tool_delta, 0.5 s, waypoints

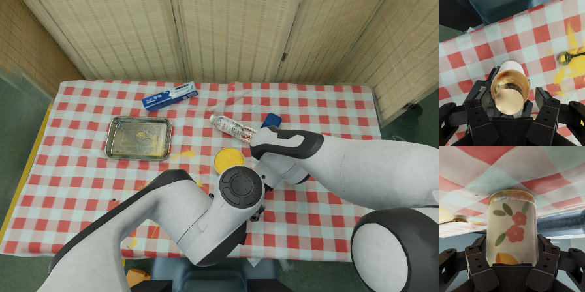R 38 802 78, -62 46 -64, 71 -1 -70, 61. L 33 690 74, 0 100 -1, -94 0 33, 61. Camera 865, 0 93 37, 100 0 0

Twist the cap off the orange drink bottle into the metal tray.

R504499499500502500460 L492497505500500500439
